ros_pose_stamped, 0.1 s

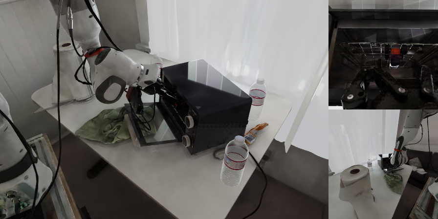R 581 -10 127, 69 -20 -70, 27 96 -1, 69. Camera 155 -573 634, 42 66 -62, 81 -58 -6
pose: {position: {x: 0.5811, y: -0.0101, z: 0.1274}, orientation: {x: 0.122, y: 0.913, z: -0.057, w: 0.386}}
gripper: {position: 0.0692}

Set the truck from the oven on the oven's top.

pose: {position: {x: 0.5914, y: -0.0138, z: 0.1192}, orientation: {x: 0.117, y: 0.913, z: -0.051, w: 0.387}}
gripper: {position: 0.0698}
